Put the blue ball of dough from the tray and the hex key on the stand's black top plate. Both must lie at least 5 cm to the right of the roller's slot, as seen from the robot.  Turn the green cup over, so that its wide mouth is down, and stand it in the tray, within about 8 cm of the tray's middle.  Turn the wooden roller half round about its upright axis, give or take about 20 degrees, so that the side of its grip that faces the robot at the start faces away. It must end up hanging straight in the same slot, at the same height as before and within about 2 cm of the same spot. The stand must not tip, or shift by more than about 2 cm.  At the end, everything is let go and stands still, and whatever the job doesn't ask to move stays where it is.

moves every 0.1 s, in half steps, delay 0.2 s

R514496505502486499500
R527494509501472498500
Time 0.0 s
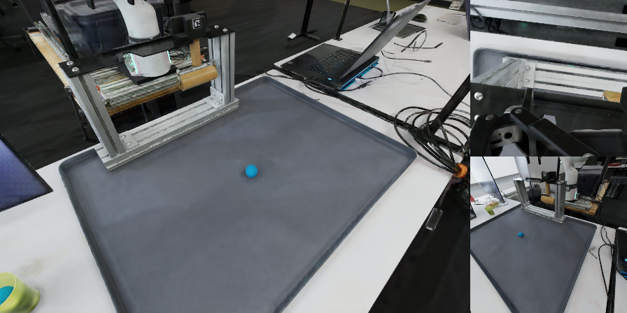C545 R432537402488599501567507574088e394453512

R541490514501460498500
R548486516503454495500
R551484520503450495500
R551480522502448493500
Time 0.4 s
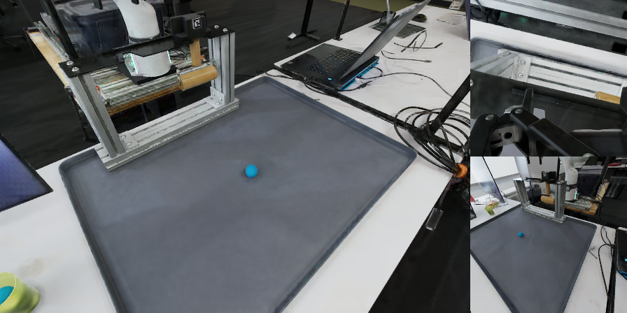C545 R437537403488599500554506584088e393453511

R551478522502448493500
R550478524504448493500
R552478524504448493500
R552478524504448493500
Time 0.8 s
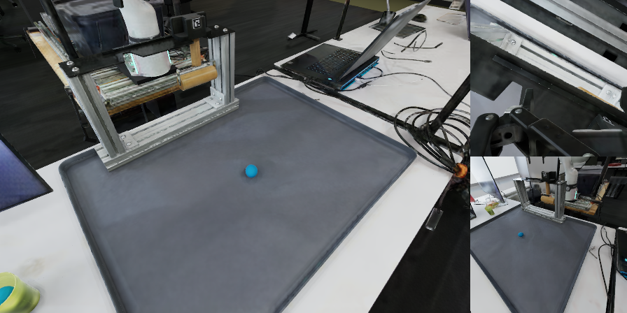C545 R444536405489599499534505594088e390453509

R549480522506448492500
R547480521506448492500
R546480519506448492500
R546482519506448492500
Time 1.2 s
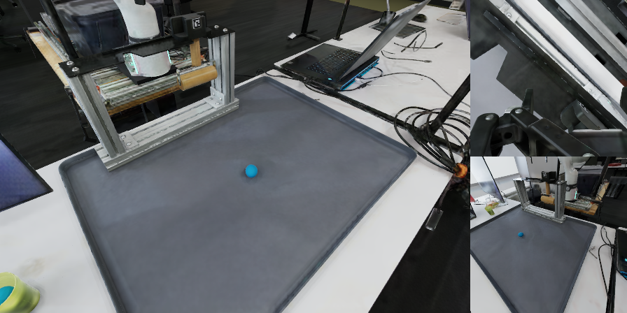C545 R452535408491600498508503600088e387454507

R548482518506448492500
R548484518506446492500
R550486518504446493500
R550486516504448493500
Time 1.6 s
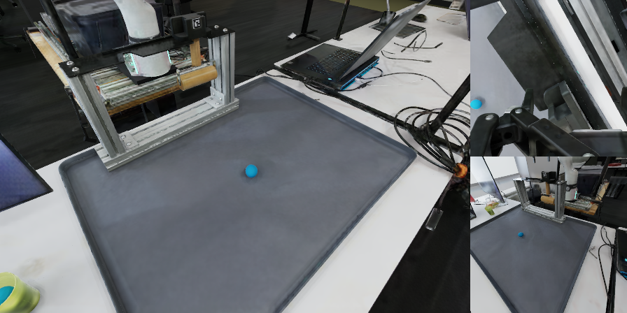C545 R459535412494600498478501598088e384454503

R537488509504464493500
R536488505504468493500
R533488502504470493500
R535488501505470495500
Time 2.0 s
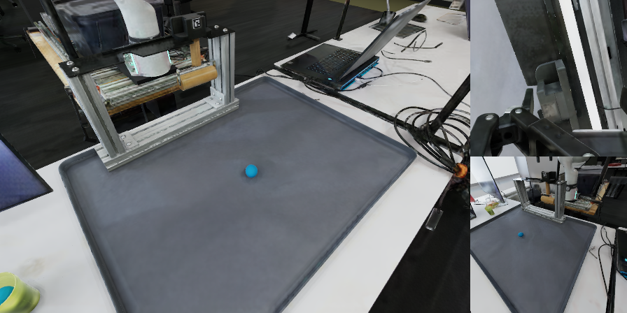C545 R465534415496600498457500590088e382454500

R531490500503476495500
R529492499503478495500
R528492497503480495500
R528492497503480495500
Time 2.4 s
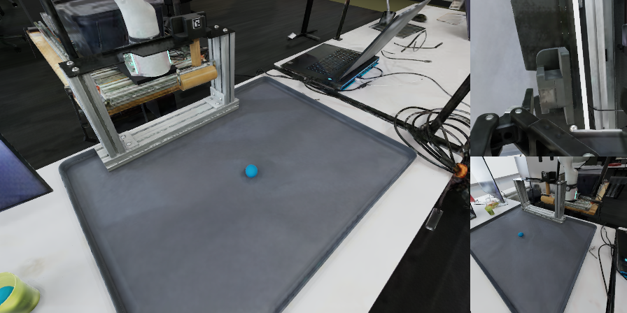C545 R468534416497600499446499584088e382454498

R530490496502480493500
R528490495502482493500
R523490494503488495500
R518492491501494496500
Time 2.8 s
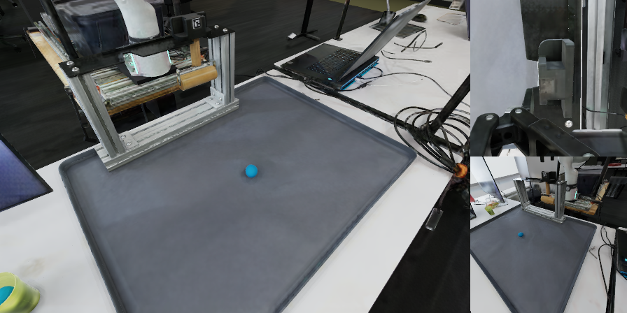C545 R471534417498600500438499578088e382454496

R514492490
R514492490
R514492490
R514490490
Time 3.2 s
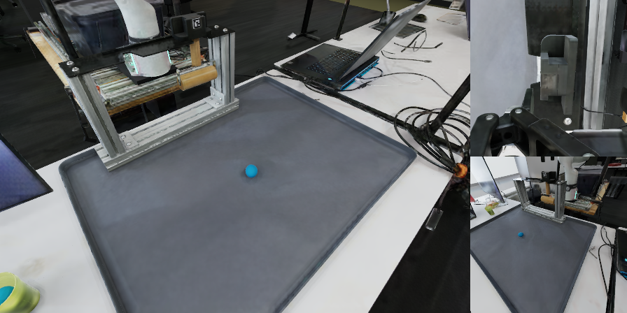C545 R471534417498600500437499577088e382453495

R510492491
R507496494
R503498497
hold
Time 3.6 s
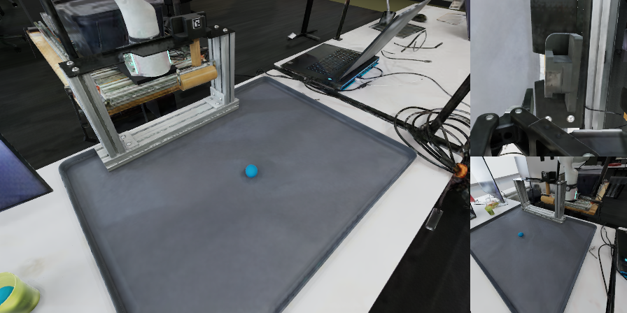C545 R473533416499600500436500577088e383453495

hold
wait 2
R503524495500502500500
R506544490500506500500
R506546490500506500500
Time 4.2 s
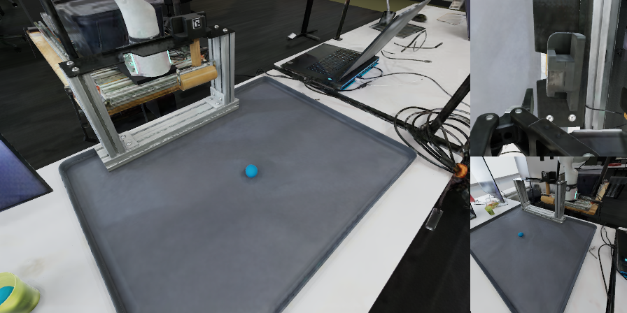C545 R473533416500600500436500577088e384453494

R502556493500506500500
R501554496500506500500
R498546499500506500500
R497542503500506500500
